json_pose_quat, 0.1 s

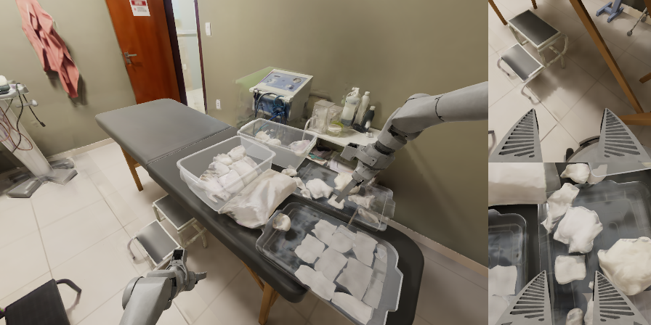R 613 -384 85, 13 16 -98, 70 -71 -2, 82. L 429 233 -200, 48 1 -88, 2 -100 1, 119. Base. Camera 53 25 648, 81 -1 -59, 0 -100 2
{"right": {"position": [0.613, -0.384, 0.085], "rotation": [0.049, -0.921, -0.376, -0.091], "gripper": 0.082}, "left": {"position": [0.429, 0.233, -0.200], "rotation": [0.000, 0.968, 0.013, 0.250], "gripper": 0.119}, "base": [0.000, 0.000, 0.000]}

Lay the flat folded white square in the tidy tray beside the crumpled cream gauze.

{"right": {"position": [0.613, -0.384, 0.079], "gripper": 0.083}}
